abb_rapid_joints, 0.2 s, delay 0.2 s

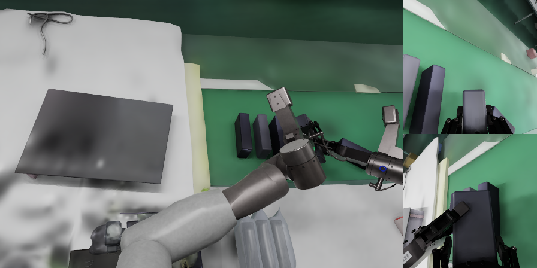R joints -6 44 2 -110 102 47 -22, 458 -221 99, 62 55 -55, 0 -71 -71, 69. L joints -45 -1 68 -81 -101 -4 51, 509 -201 107, 67 -52 -52, 0 -71 71, 34. Camera 149 197 682, 50 -15 -85, -8 -99 13
T_ROB_R: MoveAbsJ [-6.1,44.2,2.4,-110.4,101.9,46.6,-21.9], vmax, fine, tool0;
T_ROB_R: g_MoveTo 68.7;
T_ROB_L: MoveAbsJ [-44.8,-1.3,67.5,-81.0,-100.7,-3.6,50.8], vmax, fine, tool0;
T_ROB_L: g_MoveTo 34.0;

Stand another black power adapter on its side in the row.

T_ROB_R: MoveAbsJ [-12.8,50.8,11.7,-111.5,101.2,52.3,-14.1], vmax, fine, tool0;
T_ROB_R: g_MoveTo 70.2;
T_ROB_L: MoveAbsJ [-45.0,-1.1,67.5,-81.0,-100.6,-3.5,50.9], vmax, fine, tool0;
T_ROB_L: g_MoveTo 0.0;
